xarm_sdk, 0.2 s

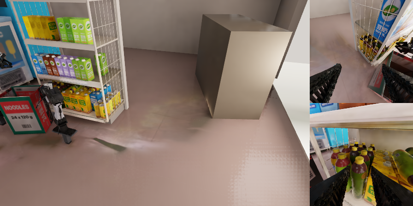R 260 -152 259, 92 39 -3, 39 -92 3, 49. L 230 283 456, 71 -51 -49, -58 -82 1, 93. Camera -907 -1571 1074, 80 27 -53, 32 -95 0
right.set_servo_cartesian([259.6, -152.0, 258.7, 133.0, -87.6, 70.1])
right.set_gripper_position(444)
left.set_servo_cartesian([230.3, 282.8, 456.4, 179.3, -61.0, -34.6])
left.set_gripper_position(845)

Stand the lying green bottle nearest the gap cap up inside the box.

right.set_servo_cartesian([256.2, -204.0, 255.8, 170.7, -85.6, 24.1])
right.set_gripper_position(445)
left.set_gripper_position(849)
